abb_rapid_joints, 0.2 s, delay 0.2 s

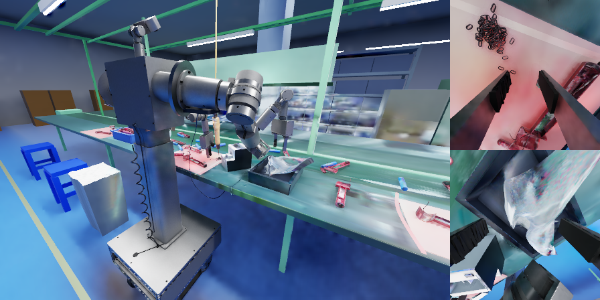R joints 144 -82 -55 -109 -65 143 -25, 419 -542 184, -7 -3 -100, -68 -73 7, 96. L joints 24 102 2 -67 -66 86 -26, 344 -50 50, 3 -9 -100, -95 -32 0, 38. Camera -570 -795 518, 78 52 -34, 55 -84 0
T_ROB_R: MoveAbsJ [143.9,-82.3,-54.8,-108.7,-64.9,142.6,-25.4], vmax, fine, tool0;
T_ROB_R: g_MoveTo 95.9;
T_ROB_L: MoveAbsJ [23.9,101.6,2.0,-66.7,-65.8,85.9,-26.0], vmax, fine, tool0;
T_ROB_L: g_MoveTo 38.3;

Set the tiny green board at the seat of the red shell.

T_ROB_L: MoveAbsJ [22.3,103.4,7.0,-68.2,-71.7,88.0,-24.5], vmax, fine, tool0;
T_ROB_L: g_MoveTo 37.9;
